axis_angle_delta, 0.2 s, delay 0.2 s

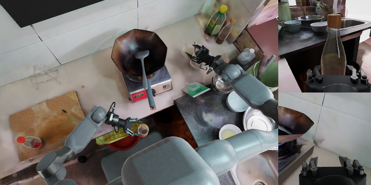R 542 -567 246, 89 17 -43, 31 -91 28, 60. L 261 -114 84, -59 -71 -38, -76 64 -1, 64. Camera 93 -4 1312, 30 -15 -94, -45 -90 0

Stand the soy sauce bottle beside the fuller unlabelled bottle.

right position: -15.5 22.4 -5.7; rotation: 0.31 0.22 0.93 29.6; gripper: 6.0
left position: 0.0 0.0 0.0; rotation: 0.15 0.38 0.91 0.1; gripper: 2.3
